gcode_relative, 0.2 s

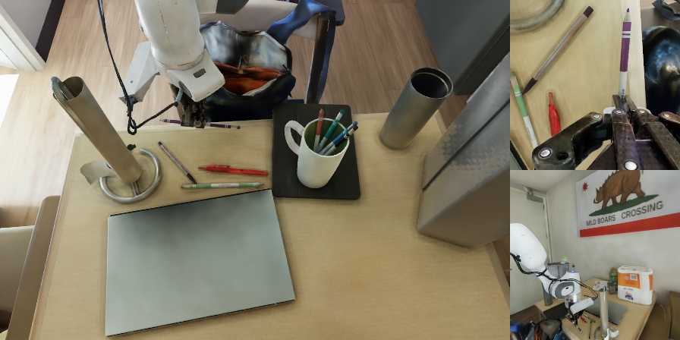R 572 -120 59, -1 1 -100, -98 18 1, 7. Camera 1013 -17 667, -45 2 -89, 6 100 -1

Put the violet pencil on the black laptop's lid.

G91 G1 X25.2 Y4.4 Z-0.3 A0.0 B-1.8 C1.3 S0.0
